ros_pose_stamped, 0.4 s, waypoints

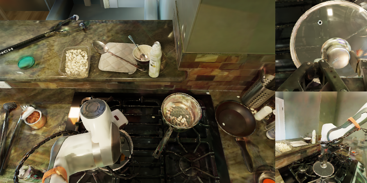R 440 136 116, 0 0 -100, 6 100 0, 44. Camera 230 0 875, 54 4 -84, 6 -100 -1
pose: {position: {x: 0.4402, y: 0.1364, z: 0.1164}, orientation: {x: 0.031, y: 1.000, z: 0.002, w: 0.002}}
gripper: {position: 0.0436}

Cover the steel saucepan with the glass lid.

pose: {position: {x: 0.4393, y: 0.1351, z: 0.1703}, orientation: {x: 0.030, y: 1.000, z: 0.003, w: -0.001}}
gripper: {position: 0.0037}
